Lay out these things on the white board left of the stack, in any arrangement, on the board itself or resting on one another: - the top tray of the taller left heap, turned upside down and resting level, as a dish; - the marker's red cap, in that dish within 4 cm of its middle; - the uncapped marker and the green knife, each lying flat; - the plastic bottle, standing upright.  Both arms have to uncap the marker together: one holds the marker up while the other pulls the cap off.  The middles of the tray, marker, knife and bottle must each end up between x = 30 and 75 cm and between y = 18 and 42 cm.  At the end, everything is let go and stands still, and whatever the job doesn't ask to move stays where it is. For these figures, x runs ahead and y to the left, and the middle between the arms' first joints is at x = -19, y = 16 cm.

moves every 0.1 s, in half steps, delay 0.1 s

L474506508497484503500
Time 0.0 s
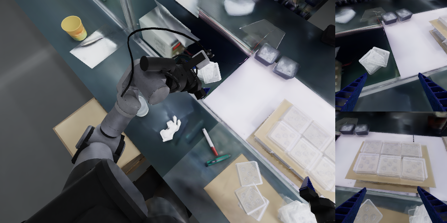C574 R627632226550559563579499438104e557627148 L535632326572558538546502411104e445619258

L449514516494468506500
L437516516493462507500
L439514514491464505500
L439514514491464505500
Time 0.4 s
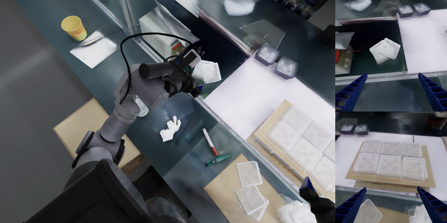C574 R627632226550559563579499438104e557627148 L525635329560563550564500423104e445620253

L437514516493462507500
L439514514493462507500
L440514513493464507500
L442514514493464507500
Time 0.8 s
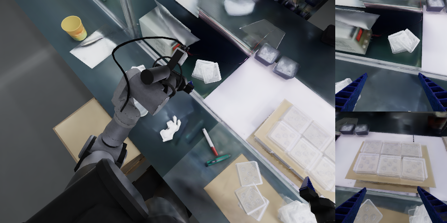C574 R627632226550559563579499438104e557627148 L511638333540568561583501444104e447622250

L440514516493464504500
L443514516493464504500
L437516516491462505500
L440516516491462505500e505494520
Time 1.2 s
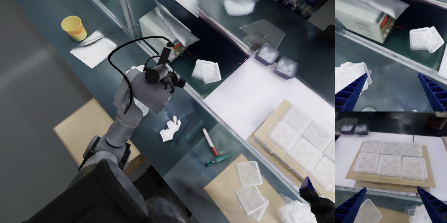C574 R627632226550559563579499438104e557627148 L498641336520573565595502469104e450623251

L440516516493462507500e504492524
L440516516491464508500
L440518516490464507500
L436516517493462507500
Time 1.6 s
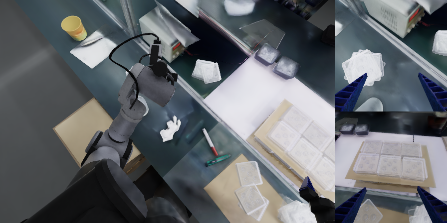C574 R627632226550559563579499438104e557627148 L487644339501577564600505492104e451622254

L437516516493462507500
L445514514491464505500
L452512513493470504500
L463510511496476504500
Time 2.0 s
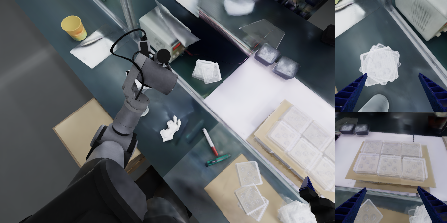C574 R627632226550559563579499438104e557627148 L474647342481580557598510519104e455621259

L479506504497486503500
L484504504497490503500
L480504505497488503500
L480504505499488501500e520502503
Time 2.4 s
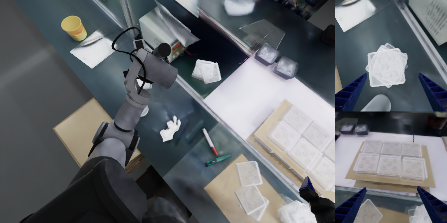C574 R627632226550559563579499438104e557627148 L468649344471580552594513531104e457620262

L483504502499490501500e521504502
L489506503497492500500
L487504504497492500500
L487502504499492501500
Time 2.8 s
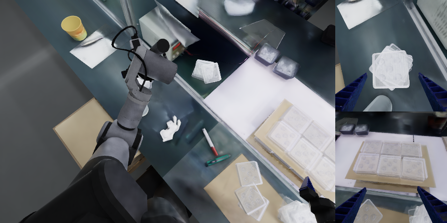C574 R627632226550559563579499438104e557627148 L464650345467581549592515537104e460620263

L489502503499492501500
L493502501499494501500e524504499
L496500501e521506496
hold
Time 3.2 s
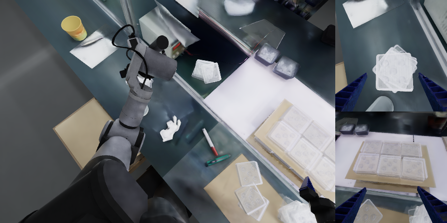C574 R627632226550559563579499438104e557627148 L462650345464581547590516541104e461620263

hold
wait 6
L498514504
L497528508500498500500
Re526494469 L494536508
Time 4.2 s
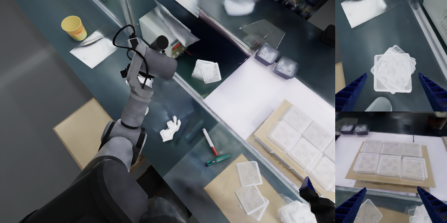C574 R627632226550559563579499438104e557627147 L462652346464581547590515542104e463621263

Re533490460 L493536510500496500500
L496536504e514506489
L496536498e513508485
Re532488464 L496526496
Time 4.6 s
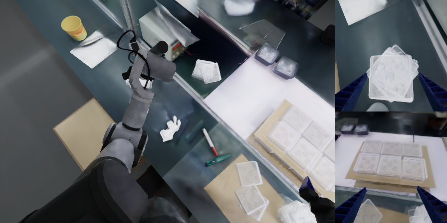C574 R627632226550559563579499438104e560626144 L461658348463581547589516543104e464622262

Re539484457 L489518494
L483510491
L479506490
L485506493503500492500
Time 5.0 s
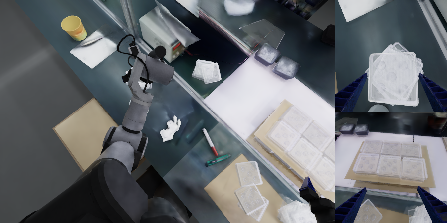C574 R627632225550559563579499438104e564625139 L459662346463581546589515543104e463623258

Re525488474 L493508496507500485500
Re525488474 L496508498510500482500
L497510500509500480500
L496506498506498489489
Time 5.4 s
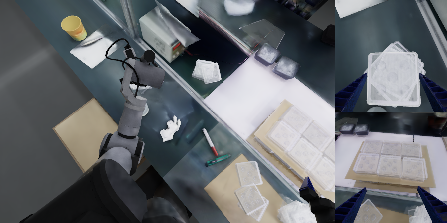C574 R627632226550559563579499438104e566623137 L459664346473582550590503543104e460624254

L496500498503498497489e477496500
R500500500500500500460 L504468499499500499492e476490515
R500500500500500500460 L504440496497502500492
R500500500500500500460 L510426502501502499492
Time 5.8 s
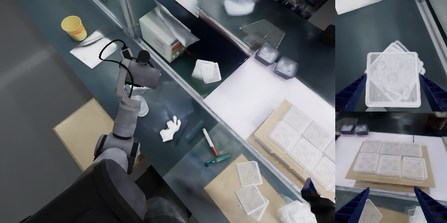C574 R627632226550559563579499438082e567623136 L458661345475583550590500544101e457624254

R500500500500500500460 L531448489499504490490
R500500500500500500471e510494490 L556466480496506482490
R500500500500500500486e510494490 L564478475493508479490
L564482475493508479490
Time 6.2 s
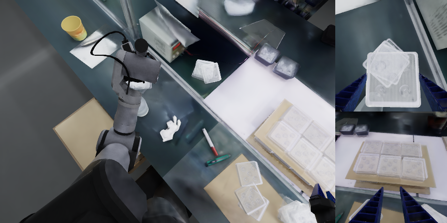C574 R627632226550559563579499438034e568623136 L464652343482585549591495542101e459623258

L563482473495508480490
L563482473493508481490e406462529
L552486470492510486490e423464527
L554488470493510484490
